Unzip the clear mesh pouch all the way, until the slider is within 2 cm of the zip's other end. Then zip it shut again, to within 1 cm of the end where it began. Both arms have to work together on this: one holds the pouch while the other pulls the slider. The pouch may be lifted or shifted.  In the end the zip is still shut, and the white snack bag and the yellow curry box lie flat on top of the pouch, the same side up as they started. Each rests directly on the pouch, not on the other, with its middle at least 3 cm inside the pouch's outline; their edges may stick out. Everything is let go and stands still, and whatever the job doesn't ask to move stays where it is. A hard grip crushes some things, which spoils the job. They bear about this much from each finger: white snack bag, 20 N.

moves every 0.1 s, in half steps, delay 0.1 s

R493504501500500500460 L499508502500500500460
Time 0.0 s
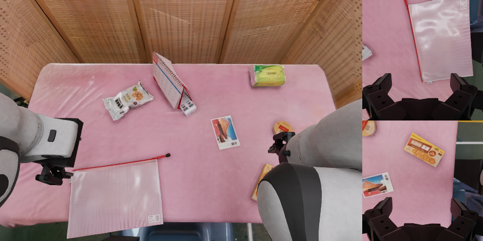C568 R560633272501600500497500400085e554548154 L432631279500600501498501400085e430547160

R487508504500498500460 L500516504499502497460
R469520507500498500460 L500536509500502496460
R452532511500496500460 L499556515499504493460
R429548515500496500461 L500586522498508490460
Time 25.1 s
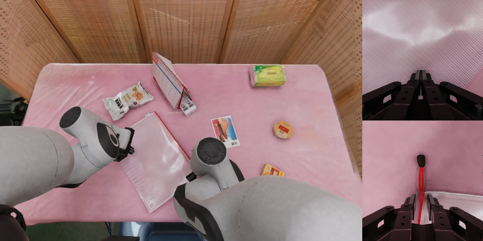C568 R519701280500600500426500432022e545546221 L450705300526596496481501402001e439551236

R507482499498500499540 L496504498
R510472498498498499540 L496498498
R522458496498488499540 L496484500
R534448495500478500534 L495470502
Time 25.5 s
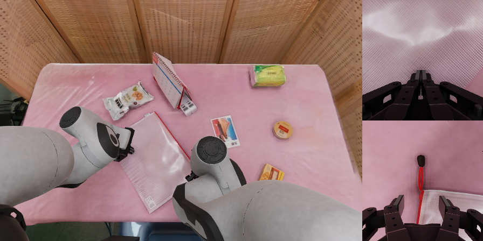C568 R519697280500600500428500430060e546544216 L450705300526596496481501402001e439551236

R554442492500464500525 L491446513498506504499
R566442489500454500517 L487424525500508504499
R583452484501440498509 L483402545502514505499
R595462482500430500500 L481388558503518504499
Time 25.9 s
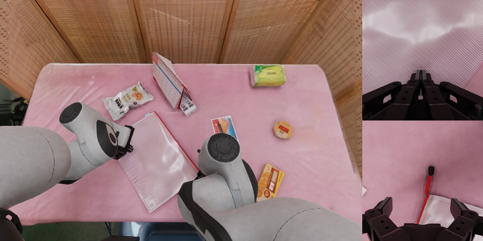C568 R525690279500600500443500418085e550541208 L448702302524597495476500403001e438550235

R606478478500424500500 L476392577503524506499
R610488478500420500500 L469402590504528509499
R610500478500418500500 L462424604503532511499
R609508480499416497500 L456444615503534511499
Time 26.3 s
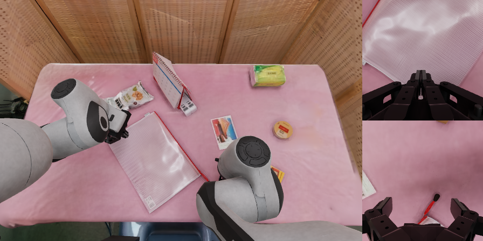C568 R540686276499600500480500402085e555540199 L446689314520598496464503407001e437549232

R610512483499414497500 L450468627502538513499
R611514486501414498500 L443490635502540514499
R613516487501414498500 L438504641503540515499
R614516489504414497500 L436508645502540517499
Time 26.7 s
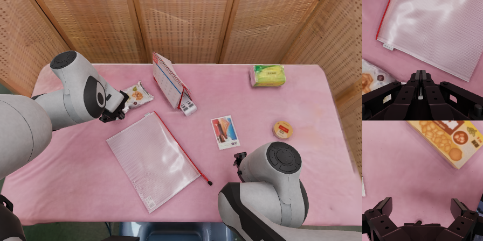C568 R555687272499600499524499403085e559539196 L441684332515599497447505415001e437553239

R614516489504414497500 L437508648502540517499
R613516491504414497500 L438502650502540517499
R604516491504422497500 L441498645503538515499
R598516494504430497500 L442494637502536514499
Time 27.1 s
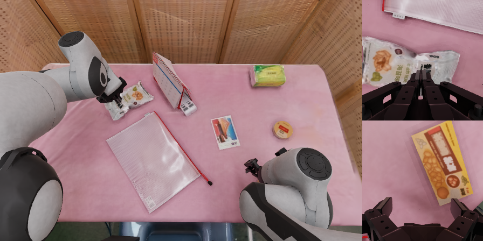C568 R571689269498600499568500426085e563540195 L434688355507600499429504430001e437565253

R582516498505444496500 L447490619502530513499
R572516499503454495500 L451488603501526512499
R555516502503468495500 L459484578502520510499
R546516503501480494500 L464478560500514509499
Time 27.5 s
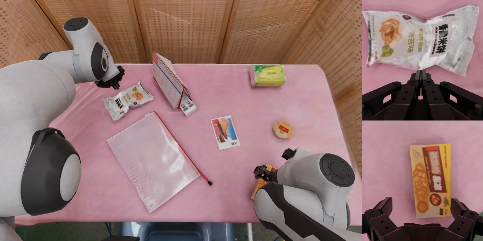C568 R579689267497600500583502445085e565540194 L430691368504600500421503439001e436575261

R537516506501490494500 L471474539498508508499
R533516506501494494500 L475470523499506506499
R530516507499498493500 L477468513499504506499
R529516509499500493500 L477466506497502505499
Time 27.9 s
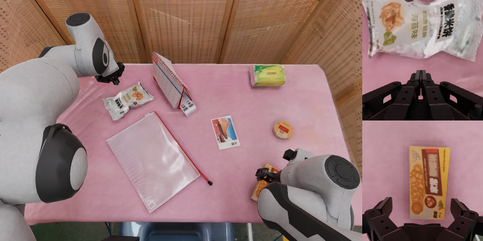C568 R580689267497600500587503451085e565540194 L429692374503600501418502443001e435580264

R528514508499502493500 L476466503497500505499
R528514508499502493500 L476466503497500505499
R526512507499502493500 L480468503
R520510508 L487476500
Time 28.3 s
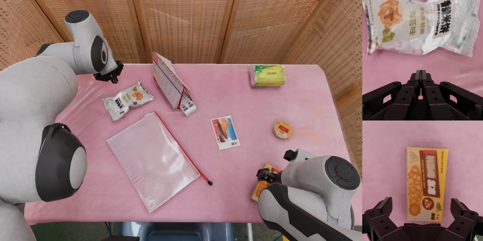C568 R582690267498600500588502452085e565540196 L426689375501600500417501444001e435580265

R512506508 L496486495
R505502507 L502492492
R500498504 L504498493
R496498503 L504498493
